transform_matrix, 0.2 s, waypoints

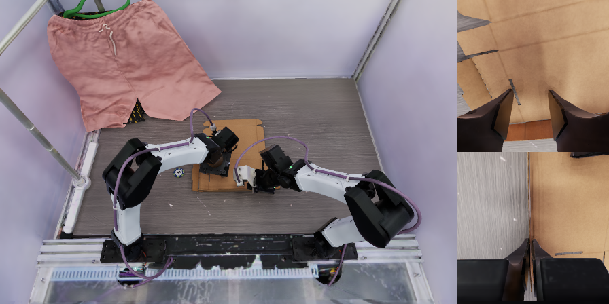R 202 -95 30, 10 60 -79, 99 1 14, 1. L 275 44 19, 34 -4 -94, -19 -98 -3, 49. Camera -170 -9 944, 50 0 -87, -1 -100 -1
right matrix: -0.091 0.991 0.103 0.202 0.798 0.010 0.603 -0.095 0.596 0.137 -0.791 0.030; gripper: 0.001
left matrix: 0.922 -0.187 0.339 0.275 -0.185 -0.982 -0.040 0.044 0.341 -0.026 -0.940 0.019; gripper: 0.049

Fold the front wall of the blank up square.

right matrix: -0.016 1.000 -0.024 0.205 0.795 0.027 0.607 -0.094 0.607 -0.009 -0.795 0.032; gripper: 0.000
left matrix: 0.921 -0.177 0.347 0.278 -0.170 -0.984 -0.050 0.038 0.351 -0.013 -0.936 -0.001; gripper: 0.050
